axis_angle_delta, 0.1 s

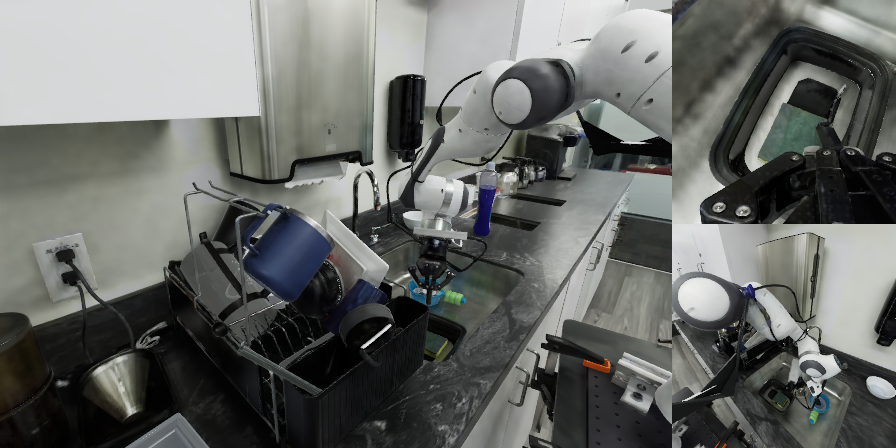R 481 -204 -23, -21 63 -75, 95 33 1, 1. Camera 241 564 472, 54 -77 -34, -82 -57 -1

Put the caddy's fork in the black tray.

position: 0.6 -1.7 -2.6; rotation: 0.20 0.79 0.58 0.9; gripper: 0.0
